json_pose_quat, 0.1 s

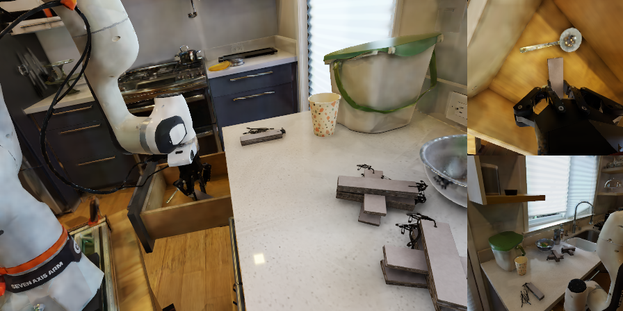R 372 166 -139, 1 1 -100, 96 29 1, 36. Camera 241 -516 369, 33 80 -49, 87 -46 -17
{"arm": {"position": [0.372, 0.166, -0.139], "rotation": [0.001, 0.595, 0.804, 0.006], "gripper": 0.036}}

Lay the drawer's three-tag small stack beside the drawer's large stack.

{"arm": {"position": [0.374, 0.161, -0.085], "rotation": [0.001, 0.524, 0.852, -0.002], "gripper": 0.000}}
